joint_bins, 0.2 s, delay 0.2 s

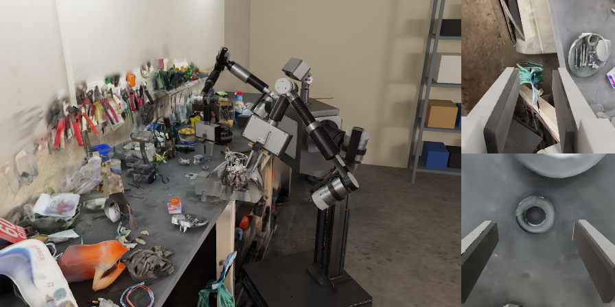R joints 40 47 -43 -112 113 69 24, 351 -393 48, 0 0 -100, 50 -87 0, 45. L joints -11 43 -40 -100 93 -117 87, 444 428 286, 43 -7 -90, 60 -72 34, 18. Camera 948 1616 805, -32 -88 -34, -94 34 0

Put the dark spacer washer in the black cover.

126 128 127 128 127 126 129 142 128 128 128 128 128 128 128 54
